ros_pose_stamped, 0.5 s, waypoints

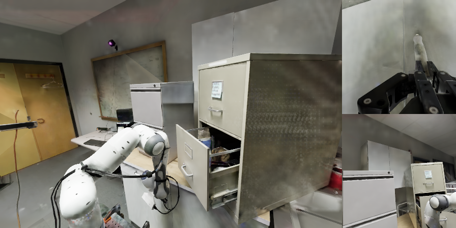R 513 -9 -214, 40 -13 -91, 30 95 0, 13. Camera -176 -565 690, 81 54 -23, 54 -84 -5
pose: {position: {x: 0.5135, y: -0.0093, z: -0.2137}, orientation: {x: 0.150, y: 0.965, z: -0.034, w: 0.212}}
gripper: {position: 0.0126}

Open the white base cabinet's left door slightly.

pose: {position: {x: 0.4792, y: -0.0067, z: -0.2133}, orientation: {x: 0.150, y: 0.974, z: -0.029, w: 0.168}}
gripper: {position: 0.0000}
